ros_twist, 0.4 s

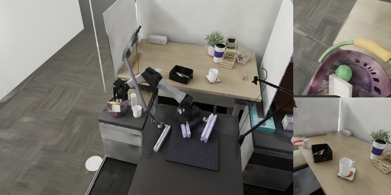R 566 213 103, 61 -1 -79, -40 -86 -30, 68. Camera -665 928 1354, 58 -48 -66, -65 -76 -1

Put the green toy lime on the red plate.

twist: {linear: {x: 0.029, y: 0.004, z: -0.072}, angular: {x: 0.20, y: -0.02, z: -0.54}}
gripper: {position: 0.062}
